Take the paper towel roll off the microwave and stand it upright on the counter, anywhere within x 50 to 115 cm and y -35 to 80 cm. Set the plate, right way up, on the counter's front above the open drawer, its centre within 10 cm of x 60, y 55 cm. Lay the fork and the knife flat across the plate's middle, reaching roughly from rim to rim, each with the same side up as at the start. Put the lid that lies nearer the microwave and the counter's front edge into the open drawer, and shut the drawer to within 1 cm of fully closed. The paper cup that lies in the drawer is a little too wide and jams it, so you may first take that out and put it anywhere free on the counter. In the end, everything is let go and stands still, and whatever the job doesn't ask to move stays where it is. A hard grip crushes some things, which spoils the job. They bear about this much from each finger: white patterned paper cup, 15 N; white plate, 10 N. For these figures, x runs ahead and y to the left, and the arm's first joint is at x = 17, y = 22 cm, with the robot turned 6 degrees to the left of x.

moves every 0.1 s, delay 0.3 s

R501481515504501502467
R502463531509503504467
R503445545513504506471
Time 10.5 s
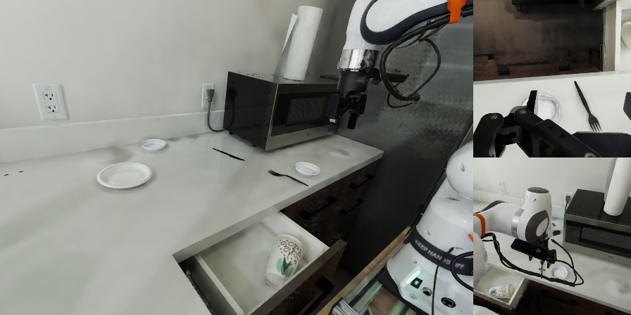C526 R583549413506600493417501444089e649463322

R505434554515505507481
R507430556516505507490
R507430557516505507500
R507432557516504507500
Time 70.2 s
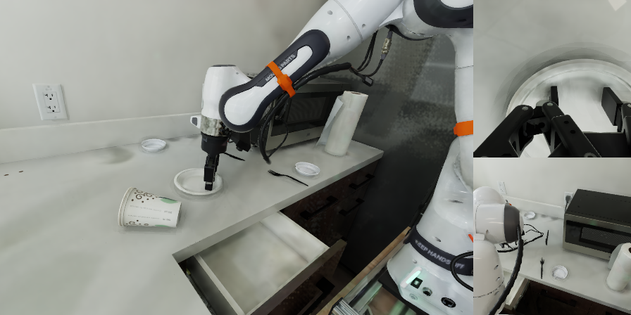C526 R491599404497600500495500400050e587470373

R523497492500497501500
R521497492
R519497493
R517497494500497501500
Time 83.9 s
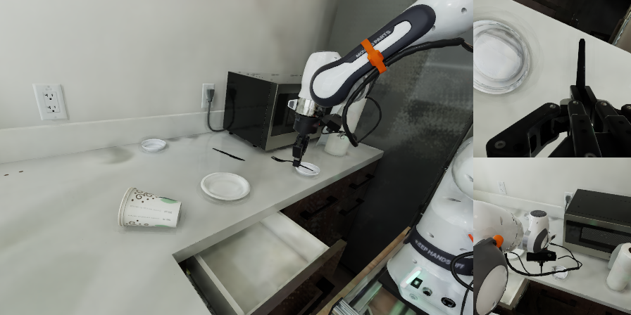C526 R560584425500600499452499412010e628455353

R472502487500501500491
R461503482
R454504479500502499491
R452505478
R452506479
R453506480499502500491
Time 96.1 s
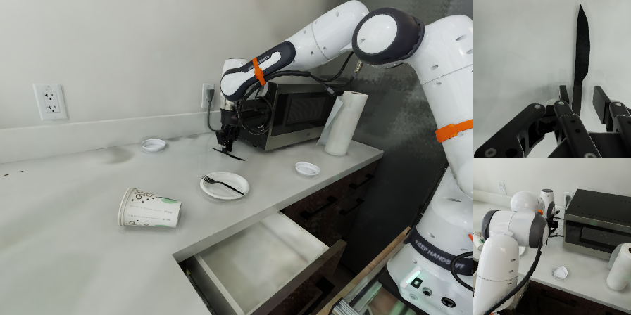C526 R500597467501600497443499418032e582487396

R500504499502502501500
R500503499502502501500
R500503499
R501503498
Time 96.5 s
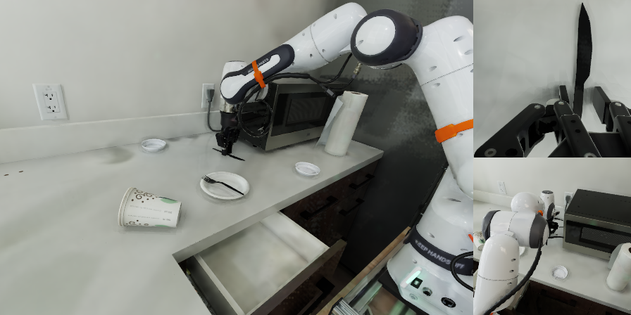C526 R500599468501600498443499418032e582487396

R501503498
R502503498
R502503498
R502503498
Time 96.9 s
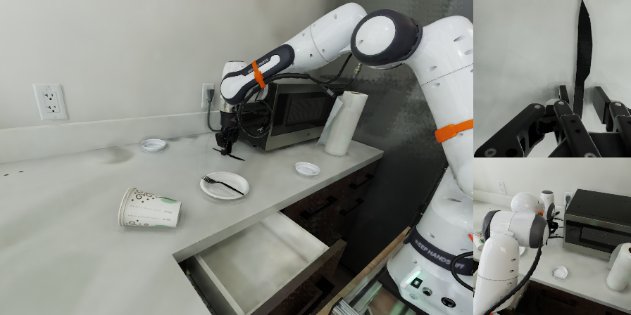C526 R500599468500600498443499418032e582487396

R503503498
R503503498
R503503498
R503503498
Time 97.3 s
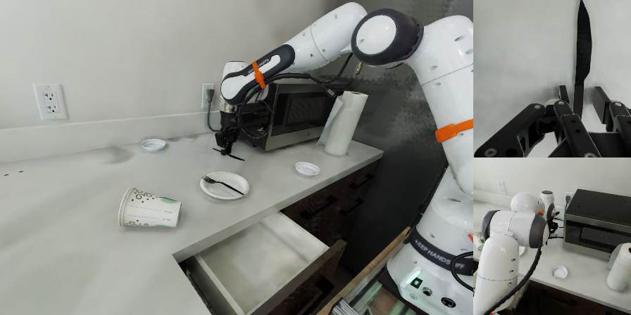C526 R499599468499600499442499419032e582487396

R503503498
R503503498500500499468
R503503498500500499468
R502503497500500499472
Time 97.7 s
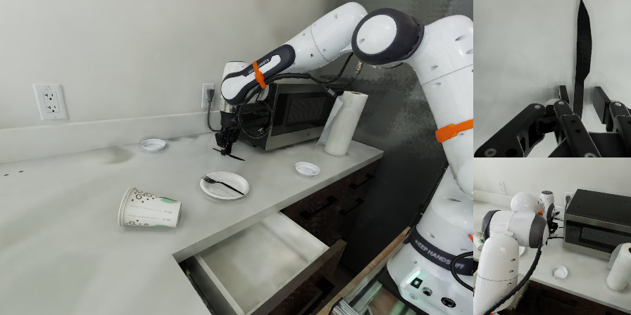C526 R499599468499600499442499419032e582487396

R501504496500500499481
R501504495500500499490
R501504495500500499490
R501504495500500499490
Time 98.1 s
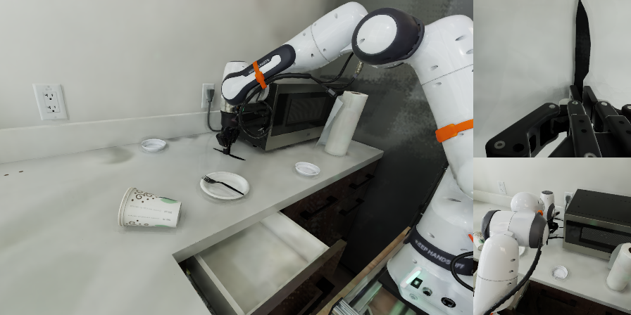C526 R500599469499600500442499419011e582487396

R501504495
R501504496
R501504496
R501504496
R501489496
R501474496
R501459496
R503445497
R504452497
R505465498
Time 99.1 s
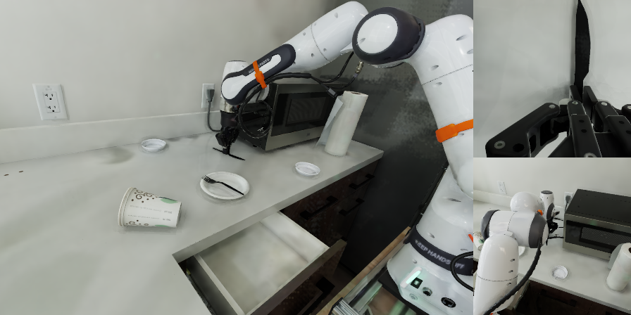C526 R499599468499600500442500419011e582486395

R504480498
R503490498
R503494498
R503494498
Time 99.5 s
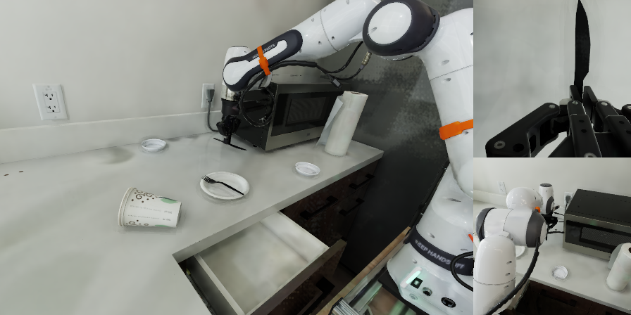C526 R499587468498600501442500419011e585482393

R502493499
R500493501
R499493502
R499495502
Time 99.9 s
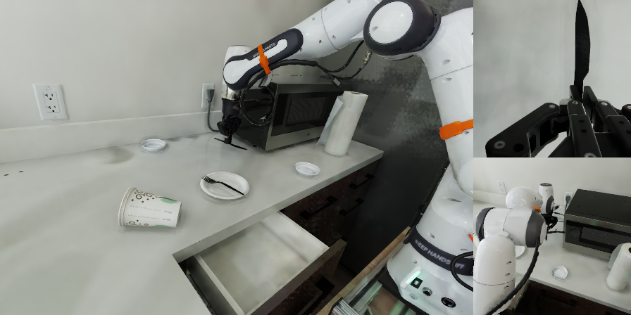C526 R500587467500600500442500419011e585482392

R499498501
hold
hold
R501502500
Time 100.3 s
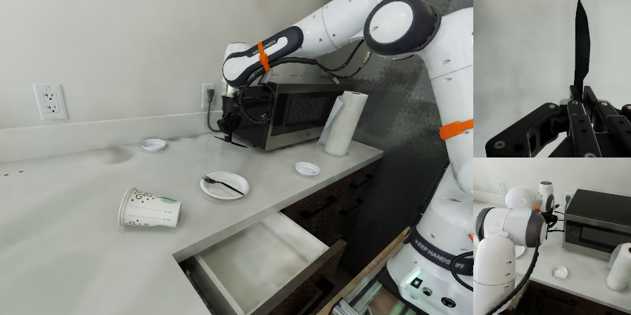C526 R500585467500600500442500419011e585482392

R501502501
R501502501
R501502500
hold
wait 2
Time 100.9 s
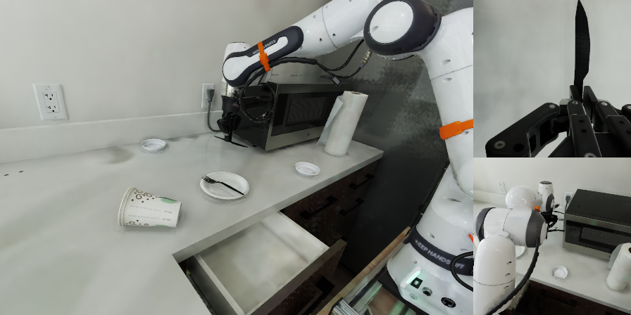C526 R500585467500600500442500419011e585482392

hold
hold
hold
hold
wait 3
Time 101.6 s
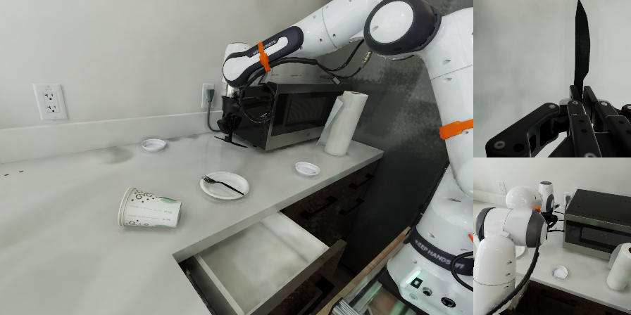C526 R500585467500600500442500419011e585482392

R499501486
R499502471500499501490
R500502458500498501490
R502498461
R504495457
R506494455502499500490
R506495451
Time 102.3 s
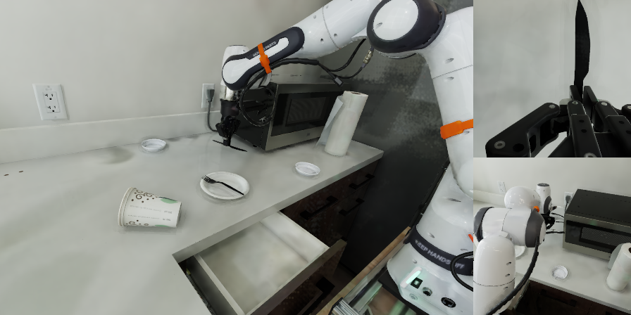C526 R499587460500600498443498418011e586480391

R506496459502499501490
R507496458
R507497457502499501490
R508497453
